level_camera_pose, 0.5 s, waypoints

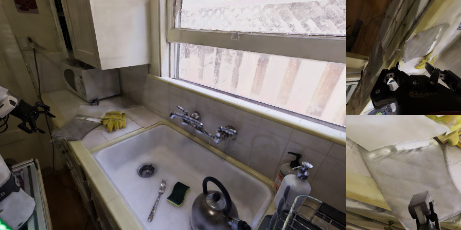R -607 449 717, 45 82 36, 13 -46 88, 82. Camera 559, 1 47 88, 100 -2 0
R348612429545582536513454588082

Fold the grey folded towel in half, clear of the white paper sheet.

R356620434552572547509441581047
